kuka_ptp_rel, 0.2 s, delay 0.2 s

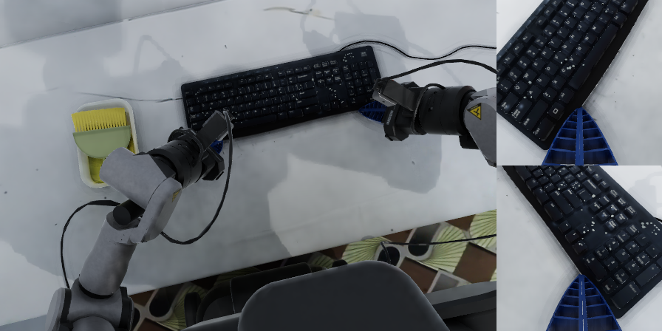R joints -5 -61 3 -101 94 -62 39, 382 -291 17, 36 50 -79, 82 -57 1, 0. L joints -24 27 -23 -116 -140 -83 -76, 384 42 17, 31 -46 -83, -83 -56 0, 0. Camera 184 20 924, 15 -4 -99, -22 -97 0

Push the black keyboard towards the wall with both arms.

R: PTP_REL {A1 -0.12, A2 -4.27, A3 -1.23, A4 -3.86, A5 -1.89, A6 -4.70, A7 -0.38}
R: GRIP(52.8)
L: PTP_REL {A1 -3.97, A2 4.29, A3 -1.16, A4 -4.13, A5 4.71, A6 -4.84, A7 -2.89}
L: GRIP(34.0)
